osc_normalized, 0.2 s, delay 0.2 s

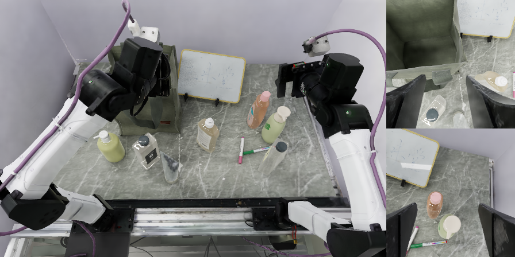R 351 -289 356, 94 8 -33, 14 -98 16, 88. L 317 121 370, 86 -11 -50, -12 -99 3, 59. Camera -126 34 852, 51 -4 -86, -1 -100 4

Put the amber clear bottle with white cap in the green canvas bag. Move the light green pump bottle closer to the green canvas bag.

[0.001, -0.020, -0.051, 0.012, 0.088, -0.023, -0.72, -0.012, -0.176, -0.064, 0.006, 0.056, 0.048, -0.28]
